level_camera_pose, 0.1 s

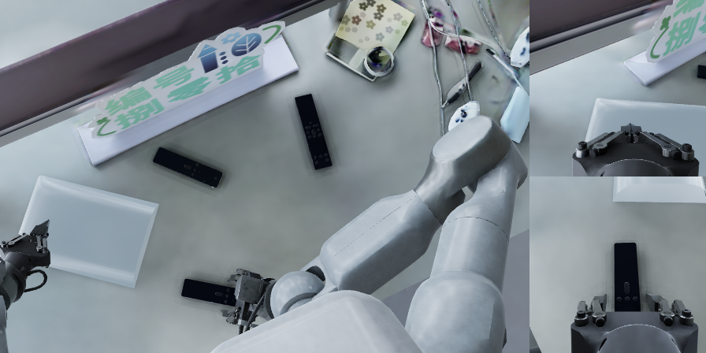R -76 1313 94, -44 89 8, 19 1 98, 58. L -425 1248 230, 11 71 70, 99 0 -15, 0. Camera 1330, 0 97 25, 100 0 0
R481828273456589508519501598058 L394812308511571570599500485000

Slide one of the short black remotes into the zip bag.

R481829274456589508519500598058
